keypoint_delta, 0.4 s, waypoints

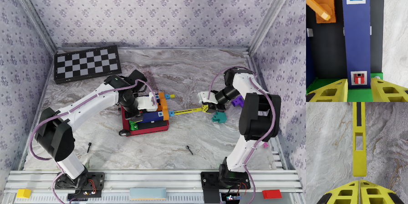R 236 872 469, -56 83 -10, -17 0 99, 0. L -64 818 416, 24 97 4, 16 0 -99, 24. Camera 953, 0 86 50, 100 0 0

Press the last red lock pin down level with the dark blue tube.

L500499500499501506500501497
